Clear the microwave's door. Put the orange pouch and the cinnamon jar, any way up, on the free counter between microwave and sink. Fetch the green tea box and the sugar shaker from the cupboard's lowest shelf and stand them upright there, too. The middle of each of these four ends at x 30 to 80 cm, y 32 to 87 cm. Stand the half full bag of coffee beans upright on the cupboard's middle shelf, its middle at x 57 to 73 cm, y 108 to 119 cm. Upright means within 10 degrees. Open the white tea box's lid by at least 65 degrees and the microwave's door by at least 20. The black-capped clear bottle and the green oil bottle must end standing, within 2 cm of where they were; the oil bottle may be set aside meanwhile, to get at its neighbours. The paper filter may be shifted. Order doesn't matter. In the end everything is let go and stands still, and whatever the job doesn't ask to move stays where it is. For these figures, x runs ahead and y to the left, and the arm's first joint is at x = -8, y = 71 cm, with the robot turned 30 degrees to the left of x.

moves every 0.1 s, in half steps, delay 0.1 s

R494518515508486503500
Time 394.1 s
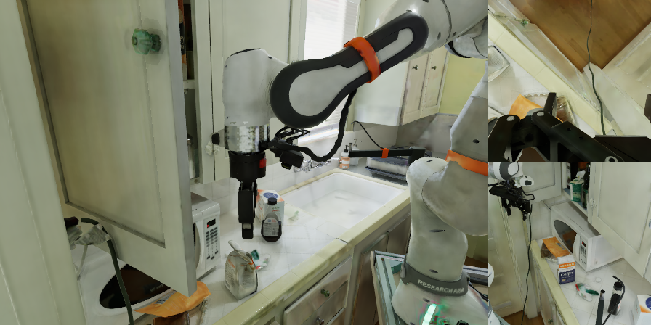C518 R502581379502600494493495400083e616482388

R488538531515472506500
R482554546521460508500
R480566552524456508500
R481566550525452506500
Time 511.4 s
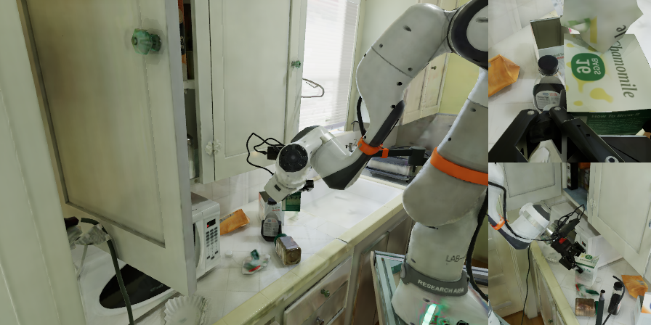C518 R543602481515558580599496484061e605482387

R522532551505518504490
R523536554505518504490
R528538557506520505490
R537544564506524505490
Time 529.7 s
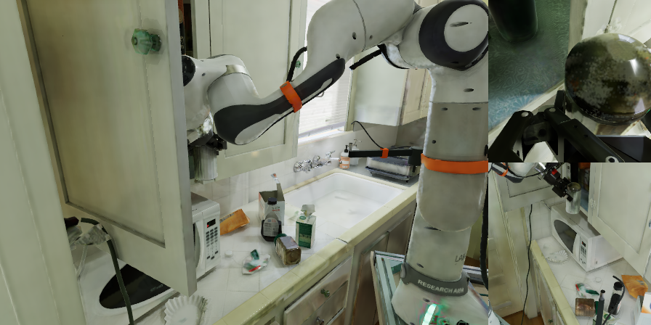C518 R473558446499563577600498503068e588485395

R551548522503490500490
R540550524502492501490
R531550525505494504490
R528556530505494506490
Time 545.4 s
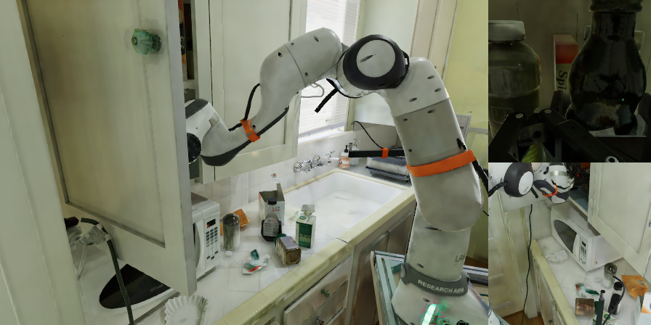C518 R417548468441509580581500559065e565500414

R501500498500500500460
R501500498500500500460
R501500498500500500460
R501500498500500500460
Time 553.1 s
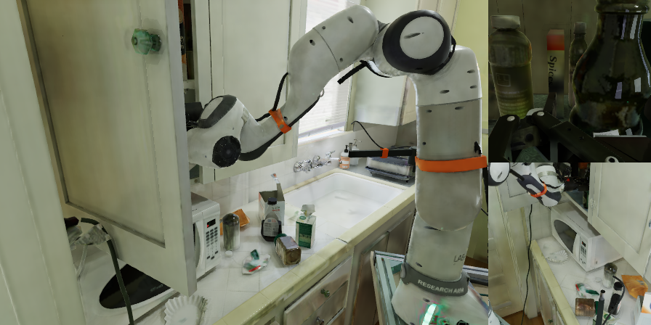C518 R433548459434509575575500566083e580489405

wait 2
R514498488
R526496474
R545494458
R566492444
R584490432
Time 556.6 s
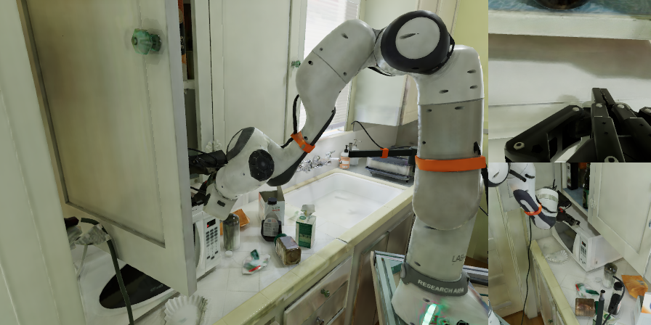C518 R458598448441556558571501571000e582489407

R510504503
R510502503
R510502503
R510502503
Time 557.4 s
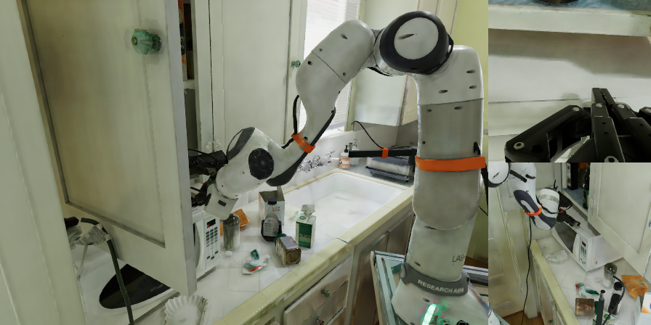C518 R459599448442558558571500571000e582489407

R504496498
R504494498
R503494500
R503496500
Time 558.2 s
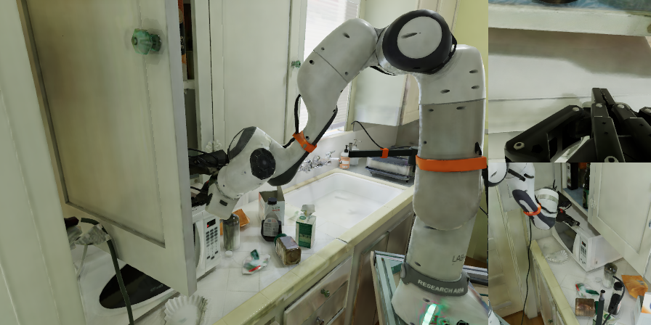C518 R460599448442557558571499571000e582488407

hold
R491512506
R486522509
R482532511
R478540514
R477540511
R475538507
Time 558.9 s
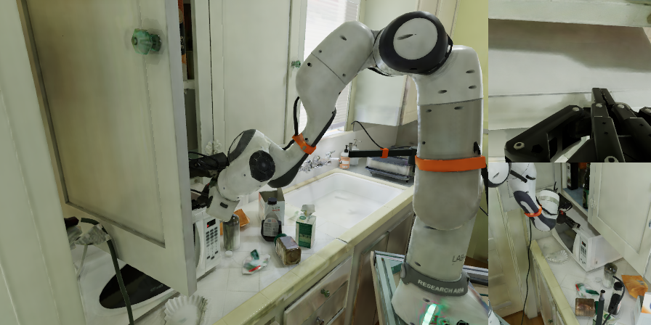C518 R460602449444559558571499570000e581489408

R480536500
R485532497
R493524490
R503524482500500503500
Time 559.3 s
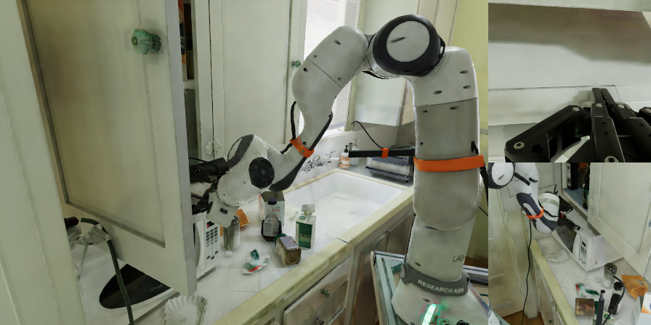C518 R460605449443558559571499570000e580490409

R515524469499502502500
R527524456499504502500
R541524441
R549524432497506500500
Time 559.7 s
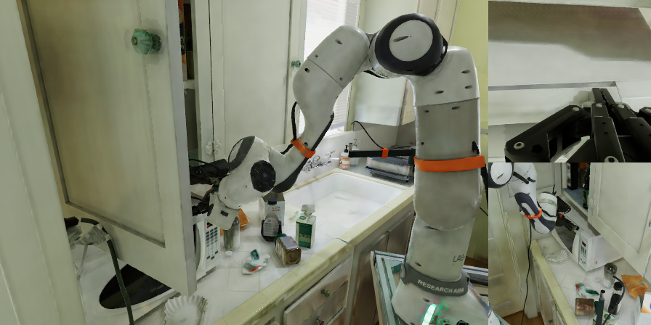C518 R462605446443557560572499569000e581489407

R556524427496508499500
R557524425497508498500
R554524426497508498500
R553524427498508499500
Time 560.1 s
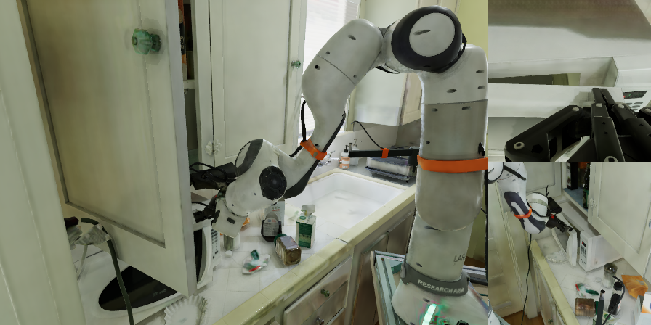C518 R468605438446557562575499567000e584487402

R550524425497508500500
R550524425497508500500
R547524425496508499500
R545524424497508498500
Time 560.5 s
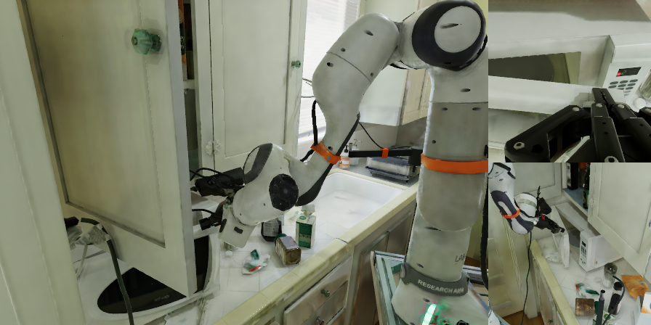C518 R473605429447556564577499564000e587485397

R542524425497508498500
R540524425497508498500
R535518434497506498500
R531510443497506498500
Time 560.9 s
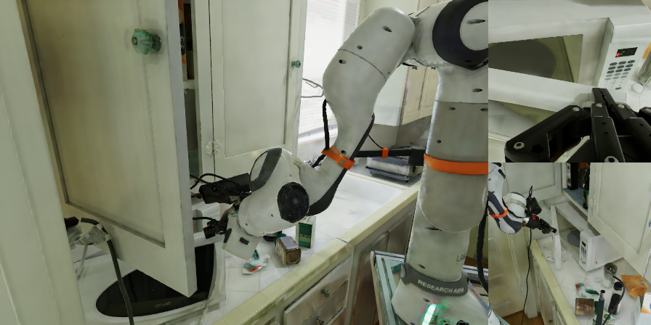C518 R479605418450557566580500561000e591484392

R524494460
R519478477
R516458482501502498524
R509440477503500500524
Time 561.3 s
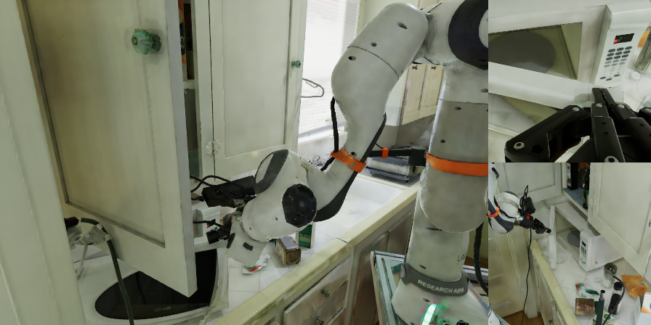C518 R482604414453559566582500558002e595484389

R511428458504496501540
R517424443504496501540
R515442452504496501540
R512462469504496501540
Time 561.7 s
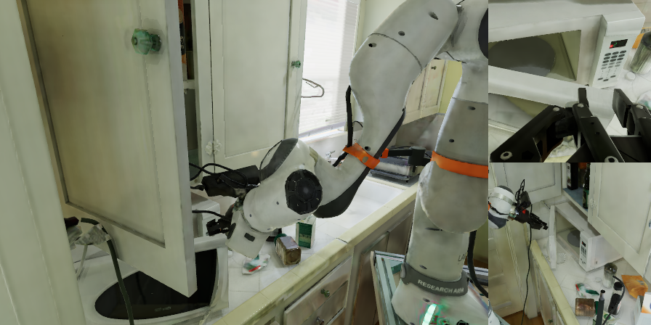C518 R483596409453559566582500557032e601483384

R507480487504496501540
R502494497503496500539
R500500497501496498531
R496500495501496498522
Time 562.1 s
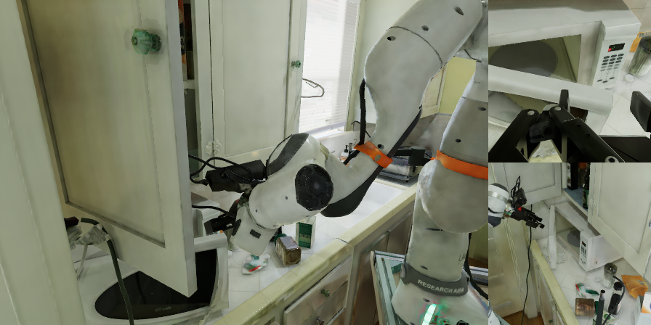C518 R485592407452557567582500558069e606482382

R496498495501498498514
R495498496501498498506
R496498499
R496498502
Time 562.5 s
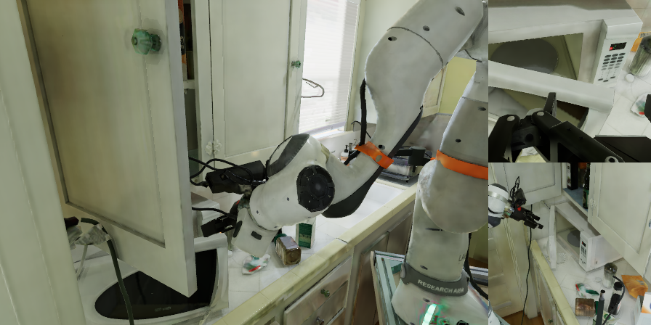C518 R485592406452557566581499559083e606482381

R496498502
R496498499
R496498499
R497498498
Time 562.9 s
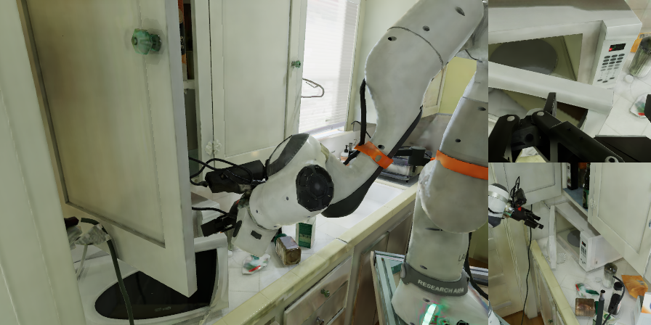C518 R484592406452557566581499559083e606482381

hold
hold
hold
hold
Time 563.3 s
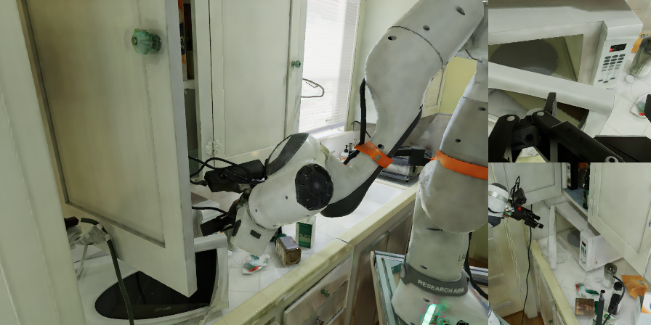C518 R484592406452557566581499559083e606482381

hold
hold
hold
hold
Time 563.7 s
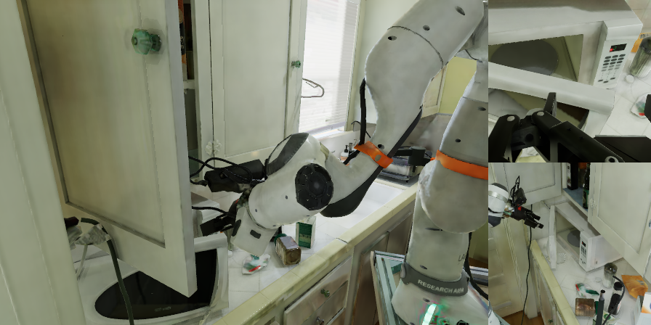C518 R484592406452557566581499559083e606482381

hold
hold
hold
hold
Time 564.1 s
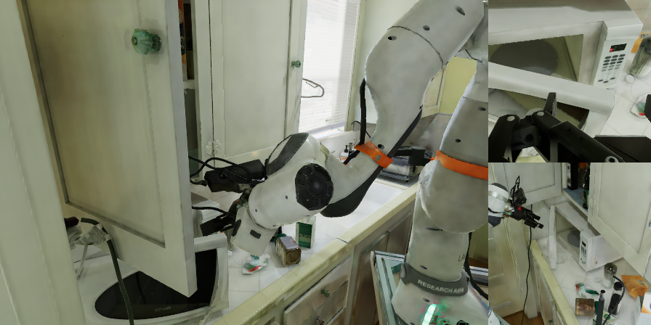C518 R484592406452557566581499559083e606482381

done
